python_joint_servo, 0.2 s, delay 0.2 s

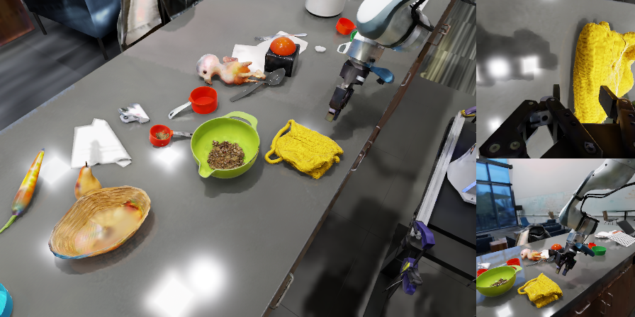R joints 14 -3 -12 -149 56 136 -40, 425 122 68, 3 58 -82, 4 82 58, 52. Camera 292 832 743, 33 -51 -80, -84 -55 0
arm.servo_j([0.250, -0.046, -0.205, -2.598, 0.971, 2.373, -0.693])
arm.gripper.move(0.052)

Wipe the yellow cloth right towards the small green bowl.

arm.servo_j([0.261, 0.002, -0.202, -2.579, 1.009, 2.389, -0.726])
arm.gripper.move(0.053)
